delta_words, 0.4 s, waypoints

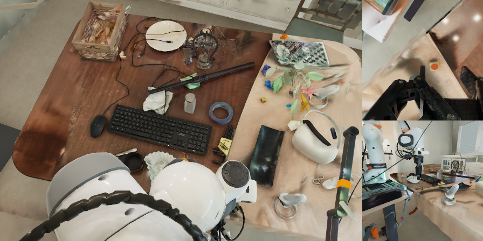R 132 955 166, 0 100 0, -59 0 81, 56. Camera 1065, 0 89 45, 100 0 0

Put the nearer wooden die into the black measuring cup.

R right 23 down 72 away 13 ccw 11 close 1
